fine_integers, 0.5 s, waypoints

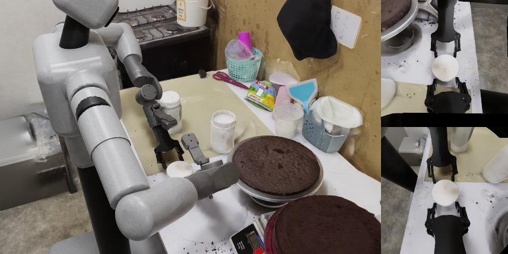R 255 -176 49, -6 71 -70, 100 8 -1, 61. L 244 -81 49, 11 -69 -71, -99 -17 1, 61. Camera -55 -967 930, 30 73 -61, 92 -38 0
25548,-17578,4918,-16791,-18121,-6935,6145,24358,-8083,4945,19326,-16197,7865,6073

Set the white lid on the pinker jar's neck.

26776,-15655,14050,-16927,-17844,-7281,6060,26411,-7192,14396,18668,-16610,7927,5912
